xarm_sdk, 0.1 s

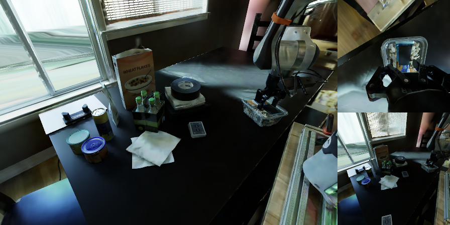R 239 -304 72, 0 -1 -100, 63 78 0, 71. Camera 186 483 536, 51 -62 -60, -78 -62 -3
arm.set_servo_cartesian([238.7, -303.7, 71.8, -179.8, 0.4, 141.1])
arm.set_gripper_position(682)

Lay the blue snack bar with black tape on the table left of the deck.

arm.set_servo_cartesian([238.9, -303.6, 77.2, -179.8, 0.4, 141.1])
arm.set_gripper_position(598)
